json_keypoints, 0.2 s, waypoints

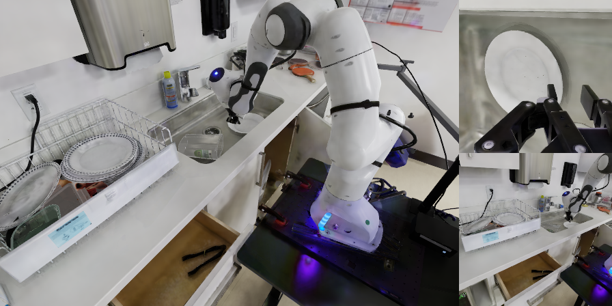R 569 -287 19, 0 -51 -86, -2 86 -51, 33. Camera -15 604 686, 45 -62 -64, -81 -59 0
{"arm": {"points": [569.6, -225.0, 121.9, 569.6, -309.5, 32.6, 568.7, -263.7, 5.2]}}

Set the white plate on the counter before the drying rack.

{"arm": {"points": [594.8, -240.3, 86.3, 597.1, -329.5, 1.8, 596.1, -285.5, -28.0]}}
